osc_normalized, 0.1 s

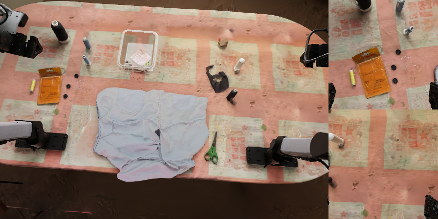R 273 -505 305, 44 2 -90, 2 -100 -2, 94. L 264 452 282, 45 -6 -89, -16 -99 -1, 94. Camera -168 -28 945, 34 1 -94, 7 -100 2

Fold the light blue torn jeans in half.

[0.000, 0.000, 0.000, 0.000, 0.000, 0.000, -1.00, -0.034, -0.089, -0.028, 0.022, -0.019, -0.055, -0.83]
